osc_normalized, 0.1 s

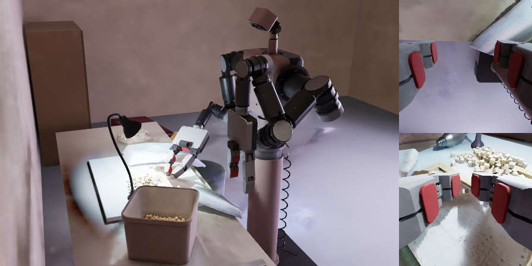R 479 14 28, 65 56 -52, 64 -77 -3, 25. L 336 417 153, -2 -3 -100, 0 -100 3, 105. Camera 945 1681 851, -32 -88 -34, -94 34 0

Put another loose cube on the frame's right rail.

[0.000, 0.000, 0.000, 0.000, 0.000, 0.000, 0.40, 0.000, 0.000, 0.000, 0.000, 0.000, 0.000, -0.99]
